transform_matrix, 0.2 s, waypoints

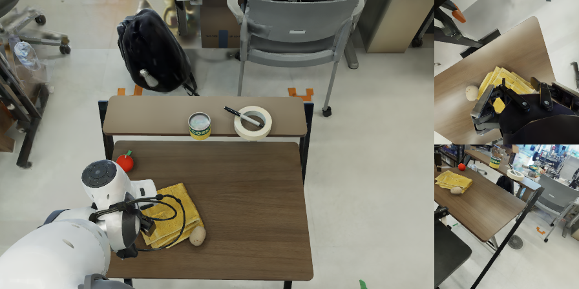R 544 252 68, 1 0 -100, 42 91 0, 71. Camera 245 2 1034, 51 3 -86, 5 -100 -1
matrix: -0.907 0.421 0.006 0.544 0.421 0.907 -0.001 0.252 -0.006 0.002 -1.000 0.068; gripper: 0.071

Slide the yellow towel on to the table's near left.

matrix: -0.907 0.422 0.000 0.539 0.422 0.907 -0.005 0.251 -0.002 -0.005 -1.000 0.065; gripper: 0.070
